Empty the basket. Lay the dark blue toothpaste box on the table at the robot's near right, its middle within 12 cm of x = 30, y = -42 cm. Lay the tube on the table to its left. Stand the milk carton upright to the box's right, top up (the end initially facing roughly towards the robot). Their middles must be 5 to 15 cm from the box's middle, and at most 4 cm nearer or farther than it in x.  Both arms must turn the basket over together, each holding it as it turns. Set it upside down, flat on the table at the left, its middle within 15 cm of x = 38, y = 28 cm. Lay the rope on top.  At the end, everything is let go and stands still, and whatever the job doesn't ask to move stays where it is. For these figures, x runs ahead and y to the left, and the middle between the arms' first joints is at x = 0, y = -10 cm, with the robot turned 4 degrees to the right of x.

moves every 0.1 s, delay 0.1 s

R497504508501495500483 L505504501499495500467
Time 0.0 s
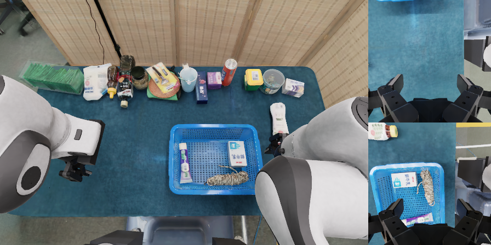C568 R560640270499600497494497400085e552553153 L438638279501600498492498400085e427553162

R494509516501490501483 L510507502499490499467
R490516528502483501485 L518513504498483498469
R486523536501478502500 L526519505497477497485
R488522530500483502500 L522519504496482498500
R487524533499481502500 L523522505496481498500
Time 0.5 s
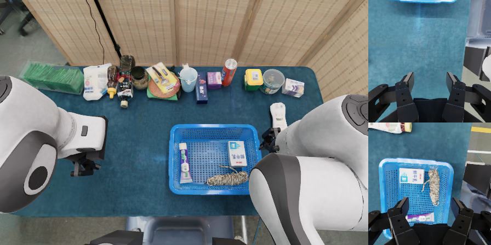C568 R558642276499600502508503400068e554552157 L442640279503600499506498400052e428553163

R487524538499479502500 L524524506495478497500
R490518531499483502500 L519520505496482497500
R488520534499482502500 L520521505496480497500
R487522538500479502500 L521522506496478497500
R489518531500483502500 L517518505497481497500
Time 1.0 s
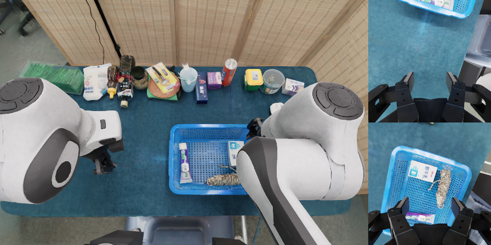C568 R554648287498600504530504405068e556548170 L449645281505600496528495404052e430551168

R488521534500482503500 L519521505496480497500
R486523537500480503500 L521522505496478497500
R489519530500484503500 L517519504496482497500
R487522534500482503500 L519521504496480497500
R485524538501480503500 L522523505496477497500
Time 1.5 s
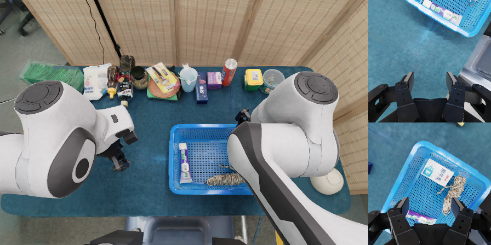C568 R550654297496600506551507414068e556546183 L456650282509599495548492413052e432549172

R488519531500484503500 L517519504496481498500
R487522534500483502500 L519521504496480498500
R486524538501480502500 L522522505496478497500
R488520531501484502500 L517519505496482497500
R487522535501482502500 L519521505496480497500
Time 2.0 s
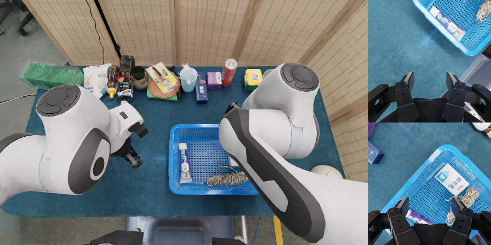C568 R546659308493599507569510428068e555546196 L463655284513599495567488427052e433548177

R486524538501480503500 L521523505495478497500
R489520532500484503500 L517519504496482497500
R488523535501482502500 L520521504496480497500
R487525539501480502500 L522522505496477497500
R489521532501484502500 L517519504496482497500
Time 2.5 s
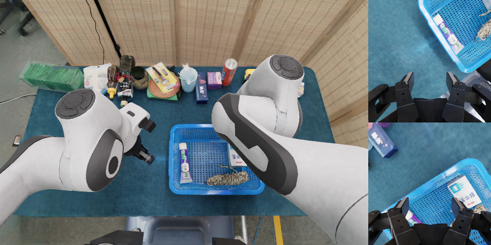C568 R542665318489599508583513446068e553548208 L469659285516599496581484444052e435547182

R487523535501483502500 L519521504496480497500
R485525539502480502500 L521523505496478497500
R487521532502484502500 L517519504496482497500
R485523536502482502500 L519521504496480497500
R485525539502480502500 L521523504495478497500
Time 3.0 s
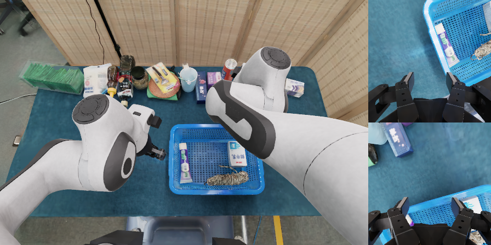C568 R539671329487599508593515466068e551552220 L476664287520598497591481464052e437546187

R487521532501484502500 L517519504496482498500
R487524536501483502500 L519521504496481497500
R487526539502481503500 L522522505496478497500
R490522532501484503500 L518519505496481497500
R489526535501487503500 L516523503496486497500
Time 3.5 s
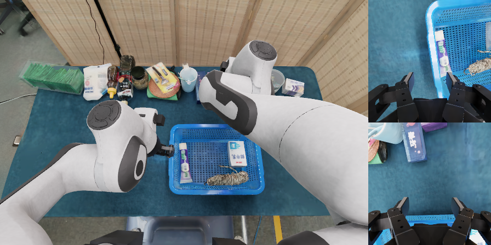C568 R534677340484598508598516488068e550558231 L482669288522598500597478487052e438546193

R489527534500490503500 L513525503497490497500
R488528533500491503500 L512526503497492498500
R488526531499492503500 L511525502497493498500
R491521523499494502500 L509520500497495498500
R492519519499496502500 L507514500498496498500
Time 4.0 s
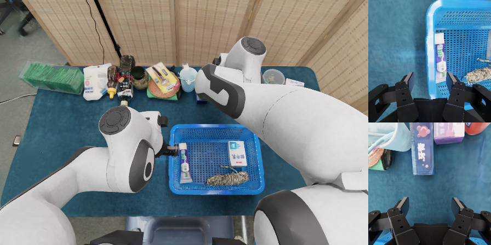C568 R531684350483598508599517500068e549565241 L486676289523597501597477496052e439546199

R493516516499498502500 L506509501498496498500
R494514513498498502500 L506506501499497499500
R495513512498498502500 L506505501499497499500
R495513511 L506505500498497499500
R495513511 L504505500498497499500
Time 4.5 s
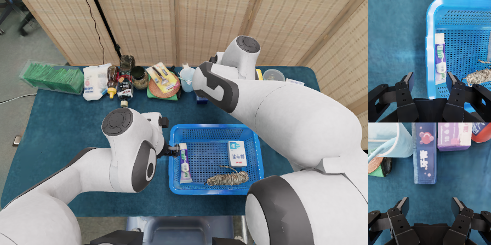C568 R529687355482598507598518502068e548570246 L487678289523597500597477498052e440546201

R495514510 L502504501
R495514510 L501503503
R496512507 L501501502
R497509505
R498507503
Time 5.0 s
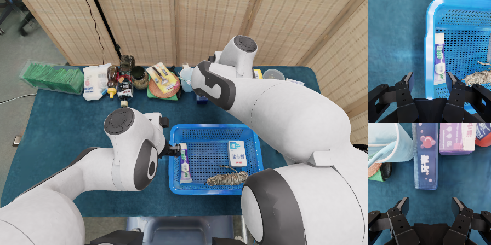C568 R528690357482598507598518502068e548572248 L487679289524597499597476500052e440546203

R498506502
R498506502
R498506502
R499506502
R499505502
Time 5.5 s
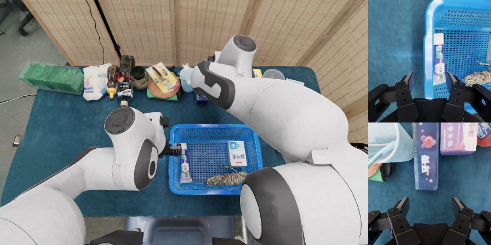C568 R528691357482598506598518502068e548573249 L488679289524597499597476500052e440546204

R500503502
hold
hold
R499498499
R499498499
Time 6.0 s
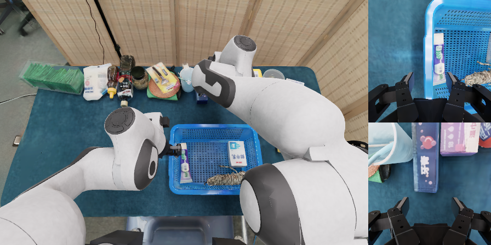C568 R528692358481598506598519503068e548575250 L488679289524597499597476500052e440546204

R499499498
R500499498
R500499498
R501499498
R501499498
R501499498
R501499498
R501499498
R501499498
R501499498
R501499498
R501499498
R501499498
R501499498
R501499498
R500499498
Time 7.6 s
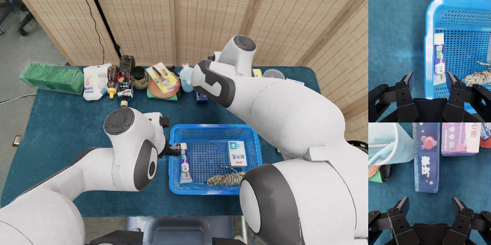C568 R528692358481598506598519503068e548575250 L487679289524597500597476500052e440546203

hold
hold
hold
hold
hold
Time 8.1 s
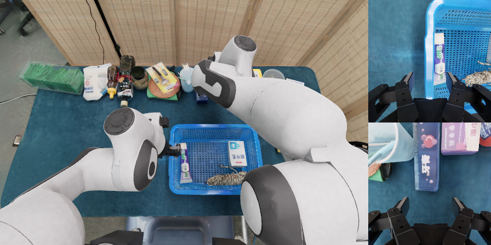C568 R528692358481598505598519503068e548575250 L487679289524597500597476500052e440546203

hold
R497512505 L502507501
R493523508 L503514501
R490533513 L505521502
R488539518 L506525503
R487537521 L507526505
R487532525 L508527506
R488526527 L509527507500499499500
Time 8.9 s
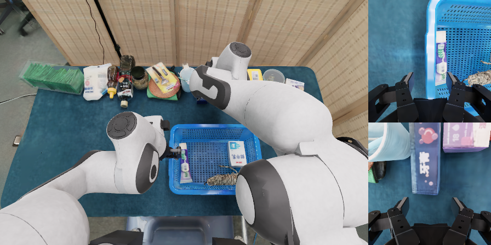C568 R526700358481598504598519503068e548578253 L488682288523597500597477500052e440547205

R490521527 L509526507
R491516524 L508522507
R492514522 L507517507
R492514520 L506513507
R492514519 L506510507
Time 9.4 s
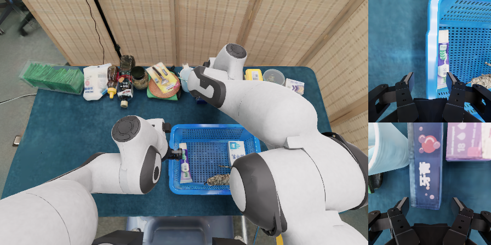C568 R525704362481598505598519503068e547584257 L488687288523597499597477500052e441547211

R491515519 L506509508
R491515518 L506508506
R492514517 L506507505
R493512515 L504505503
R494510512 L502502502
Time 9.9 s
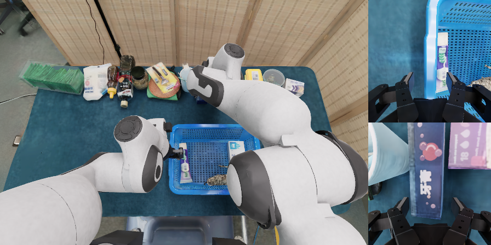C568 R524706365480598506598519504068e546587258 L489689289524597500597476501052e441548214

R494509511
R494508510 L499498500
R494508509 L498497500
R495507510 L497497499
R497504509 L497498499
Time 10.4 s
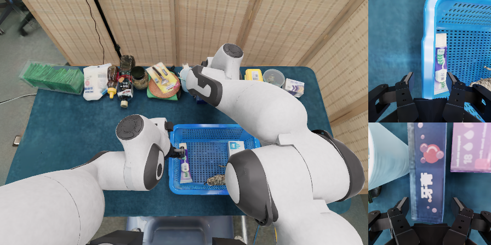C568 R523708366480598505598520503068e546589260 L490690290525597499597475501052e441549216

R499501507 L497498499
R501498504 L497498499
R502497501 L497498499
R503497499 L497498499
R502498498 L497498499
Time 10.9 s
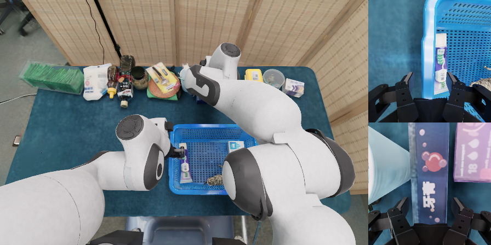C568 R522709368480598506598520502068e546592261 L490690290525597499597475501052e441549216

R502498497 L497498499
R502498497 L497498499
R502498497 L497498499
R501498497 L497499498
R501498497 L498500498
